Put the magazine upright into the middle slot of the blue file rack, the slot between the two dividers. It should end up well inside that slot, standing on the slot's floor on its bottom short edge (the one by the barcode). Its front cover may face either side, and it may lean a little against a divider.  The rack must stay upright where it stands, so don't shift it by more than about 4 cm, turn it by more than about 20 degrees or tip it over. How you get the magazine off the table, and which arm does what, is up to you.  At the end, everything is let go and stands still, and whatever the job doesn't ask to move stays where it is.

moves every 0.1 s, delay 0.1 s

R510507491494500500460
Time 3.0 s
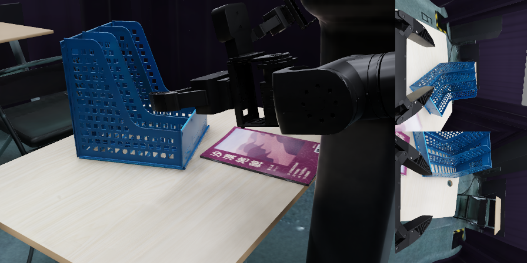C523 R527561539426558535543501590094e637552490 L485560432430525566569501573095e591512343

R519515481487500500460
R521516482487502500460
R521515484488502500476e523487484
R522516480486501500492e529482486
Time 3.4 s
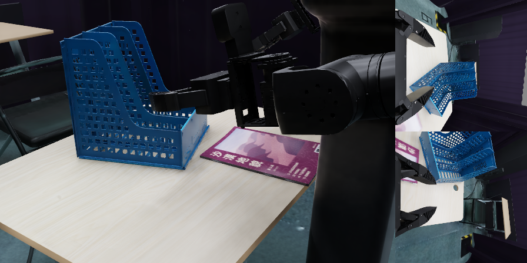C523 R533566532426562526543515589054e641550483 L485560432430525566569501573095e591512343

R524518487489501498500
R523516486489501499500
R524517480486501500500
R521516483487502500500e527476492
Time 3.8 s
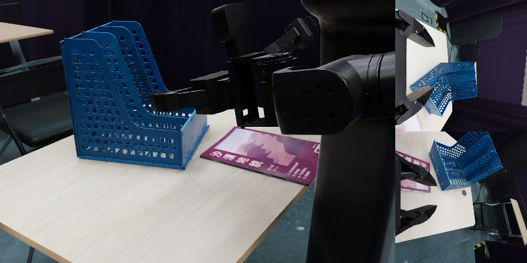C523 R540571526426565516543528586050e650544479 L485560432430525566569501573095e591512343

R521516483487502499500e530473498
R526520481487500498500
R523517483489500499500
R523517483488501499500
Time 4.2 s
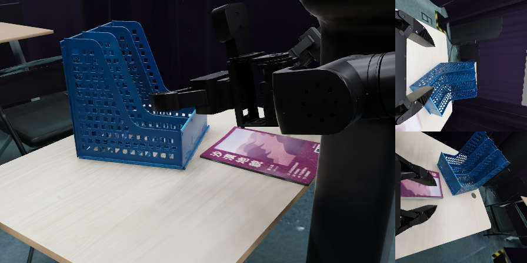C523 R549578517425567502544547577050e661533475 L485560432430525566569501573095e591512343

R524518480486501499500e524470503
R521516483487501499500e524470509
R523518481488499498500
R523517478486500500500
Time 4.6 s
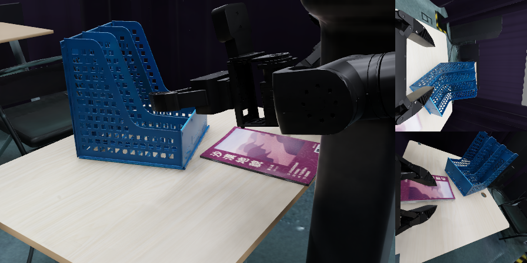C523 R558584510425566491545560567050e668523474 L485560432430525566569501573095e591512343

R521516481488501500500e513479504
R522517482488501499500e513479508
R524518476485499499500
R521516481487500499500
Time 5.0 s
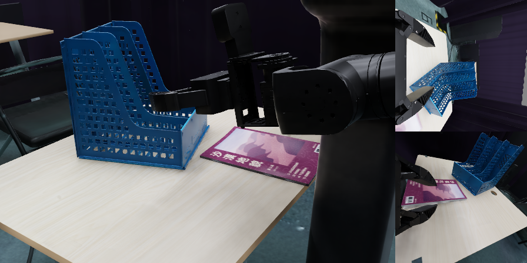C523 R565589503425563482545570556050e672517475 L485560432430525566569501573095e591512343

R521515481488500499500
R521515480487500500500e506490510
R521515481488500499500e506491512
R513510489493499499500
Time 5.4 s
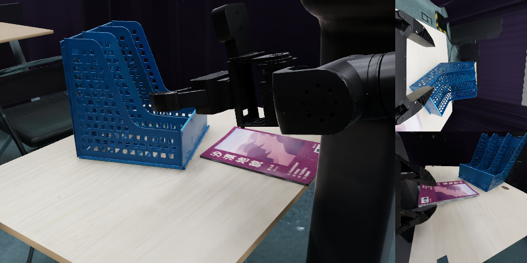C523 R574596494424558469545580539050e674513476 L485560432430525566569501573095e591512343

R510507491495499500500
R510506491494500500500
R511508491494500499500
R509506491495499500500
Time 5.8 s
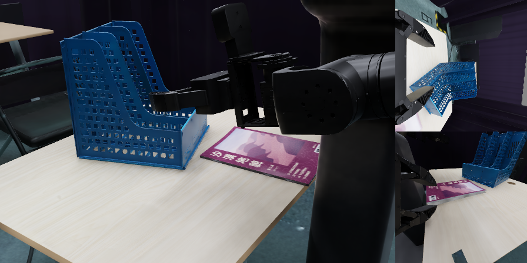C523 R578599491424555465546583532050e675512478 L485560432430525566569501573095e591512343

R507505493496499500500
R506504495497499500500
R505504495497499500500
R505504495497499500500
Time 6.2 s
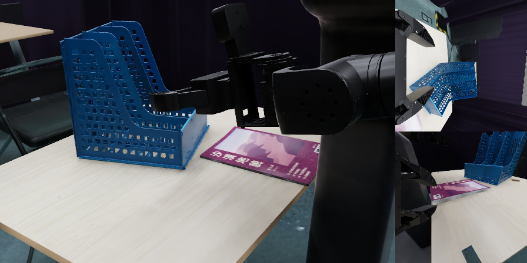C523 R580601488424553462545585528050e675512479 L485560432430525566569501573095e591512343

R505504495497499500500
R504503496
R502501498
hold
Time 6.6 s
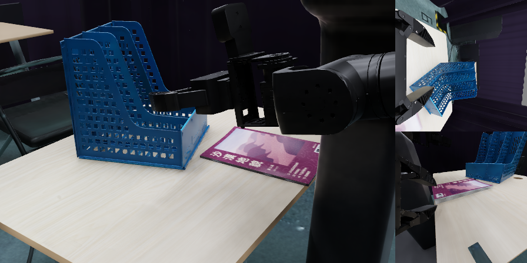C523 R582602486424551460545586525050e675512479 L485560432430525566569501573095e591512343

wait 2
R494506496
R486512492
R484511492
R486507494
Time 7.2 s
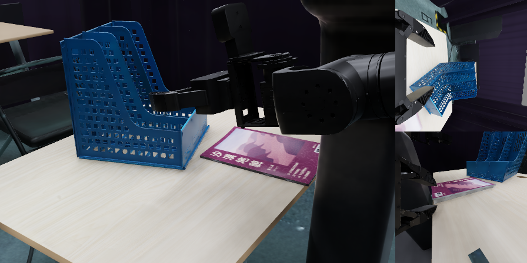C523 R579605484425552459545586526050e674515480 L485560432430525566569501573095e591512343

R487504494
R486501493
R486499492498501503500
R486497492495501507500
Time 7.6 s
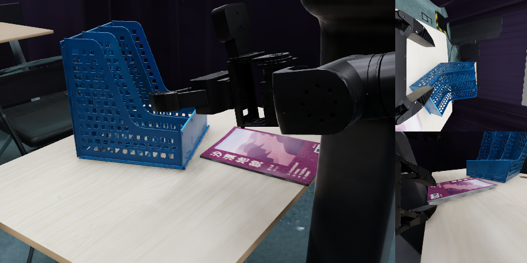C523 R575606482425552459545586526050e672518479 L485560432430525566569501573095e591512343

R486496494494501509500
R487496494495501509500
R489496495496500507500
R494498497498500504500e499503506
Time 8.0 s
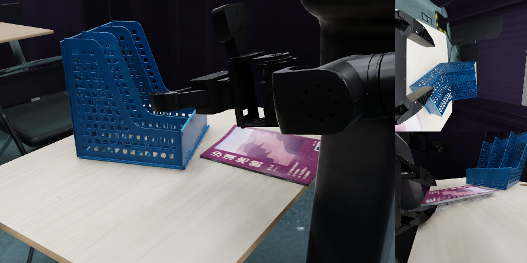C523 R569604479419538456534592518050e670522480 L485560432430525566569501573095e591512343

R495498498499500504500
R495498497498500504500
R494498496497500504500
R494498497497500505500
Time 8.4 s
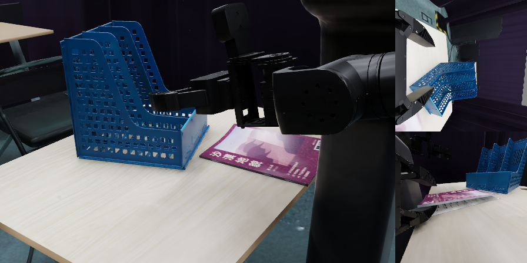C523 R567603478417533455529594516050e669524481 L485560432430525566569501573095e591512343

R494498497498500505500
R495499498499500503500
R497499499
hold
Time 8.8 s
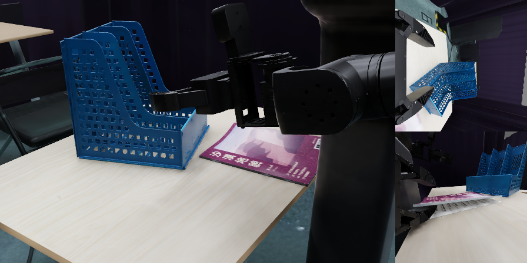C523 R565603477415527454523596513050e668526481 L485560432430525566569501573095e591512343

hold
hold
R499499501500500501460 L500499501501502499500
R499500501500500501460 L501498503502504498500
R500500500500500500460 L501496505504507497500e473496474
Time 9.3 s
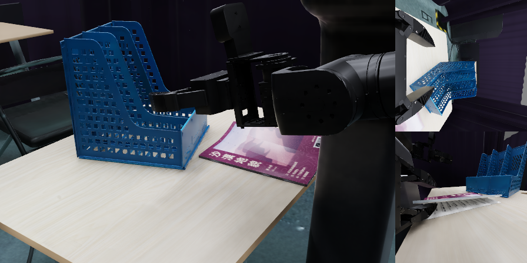C523 R565602477415526454523597513032e668526482 L485560432431525568570499571095e590512342

R500499500500500500477 L502494507506510495500e464495468
R501496501500500502491 L503495509506514494500
R502493502501500504500 L503494510507515493500
R505486504503499507500 L501492509508515493500
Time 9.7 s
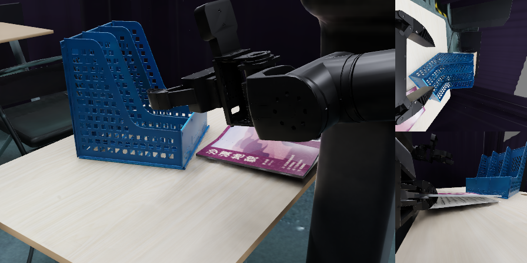C523 R565601477415524454521597513005e668525482 L487557435445523580580487559095e579511333

R507480505504499510500 L501491510508515493500
R506474507505499514496 L501492510508515493500
R505471507505500516496 L502492510508515493500
R496471507506500516496 L501492509508515493500
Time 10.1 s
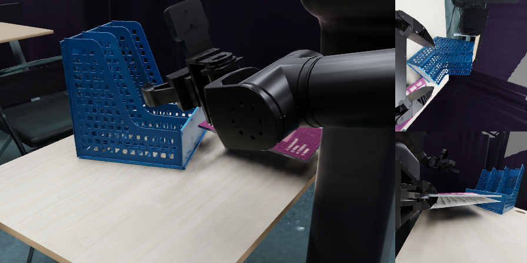C523 R567592479412512454504598519005e670522482 L488554440466518592588471538095e567513328

R488473505507500515496 L501491510508515493500
R476474504507501515496 L500492509508514493500
R470476503506503514496 L500493508507513494500
R474480502505503511496 L500495506505509496500
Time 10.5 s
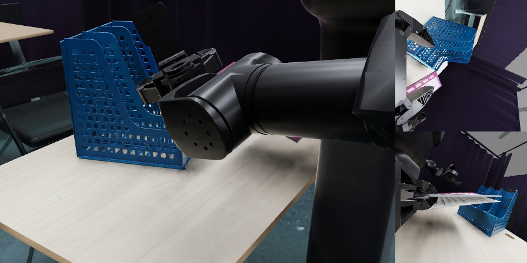C523 R561582481411499455484594529005e670523481 L489551444488509599590458515095e555517326

R474481501505502511496 L501494507505509496500
R470480501506502512496 L503493508507511494500
R472480502505502511496 L501494507506510495500
R472480502505503511496 L501495507505510495500e473505502
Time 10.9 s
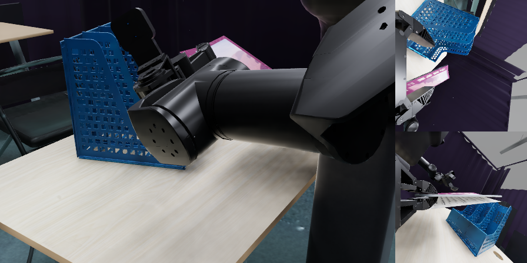C523 R551575482411489456471588537005e665528479 L490549446502501600587451498095e545520326

R469479502506503513496e487517503 L501493507506511494500
R472479501505502512496e488515507 L501494506506510495500
R474482500505501510496 L501494507506510495500
R474483501506501510496 L501494507506510494500
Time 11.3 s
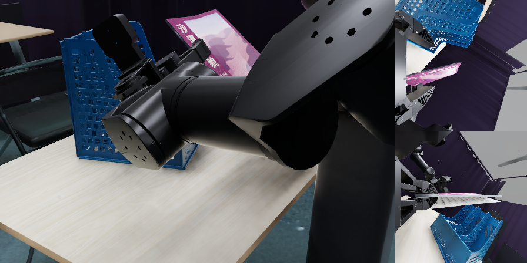C523 R540568483412479457459579545005e660535479 L491546449517492598582445482095e535523328

R474482502505502510496 L500494506505509495500
R484488501502502507496e491509507 L500496504503506497500
R487490501501501506496e493507510 L500496503503505498500
R488493500503500505496 L501496503503505497500
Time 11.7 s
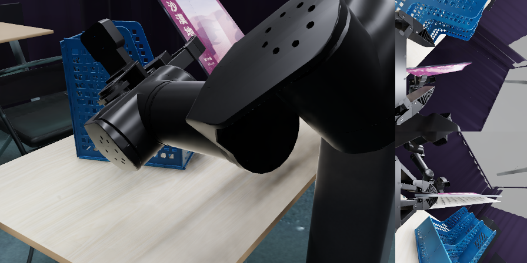C523 R532563483414472458452572550005e656540481 L491545451527485595576442470095e528525330

R487491501503501505496 L501496503503505497500
R489492501502501504496 L501496503503504498500
R490493501501501504496e494505508 L500497502502503499500
R491494501501501504496e495504510 L500497501502503498500
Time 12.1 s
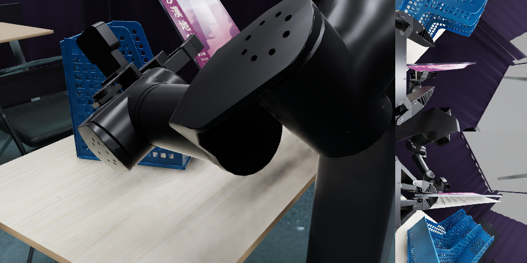C523 R528561483416469456448567553005e653542483 L492544452531481593572441464095e525527332

R494496499502500503496 L500497501502503498500
R494495500502500503496 L500498502502503499500
R494495501 L500497502502502499500
R495496501501501502496 L500497501
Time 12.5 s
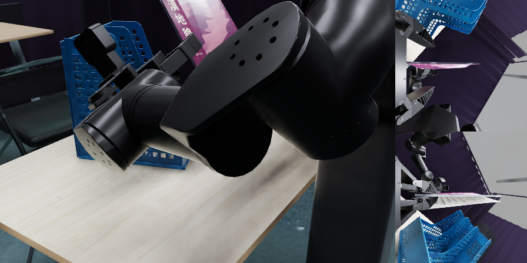C523 R525559483417466456446564554005e651544485 L492544453534479591570441460095e523528334

R497497500 L500498500
R498498500e499500505
R498497500e500500505
L500498499
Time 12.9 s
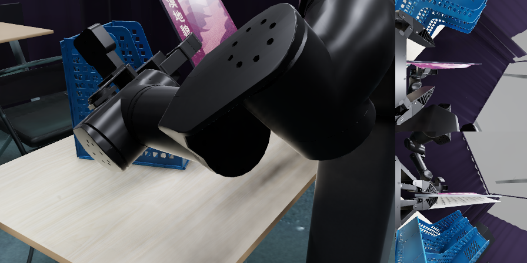C523 R524558483417466457445563555005e650544486 L492543453535478591569441459095e522529334

hold
hold
hold
L504501520500500500460
